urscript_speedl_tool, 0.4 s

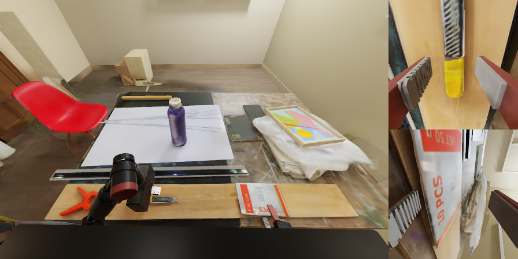R 291 608 110, 9 40 91, 4 -92 40, 69. L -185 603 175, 0 100 0, 0 0 -100, 44. Base. Head 0 47. Camera 659, 0 73 68, 100 0 0

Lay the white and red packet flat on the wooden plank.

speedl(in_tool([-0.003, -0.006, -0.035, 0.01, 0.00, 0.00]), a=5) # right
rq_move(0) # right
speedl(in_tool([0.001, -0.001, -0.036, 0.00, 0.00, 0.00]), a=5) # left
rq_move(91) # left
set_base([0.000, 0.000, 0.000])
set_head([0.00, 0.00])
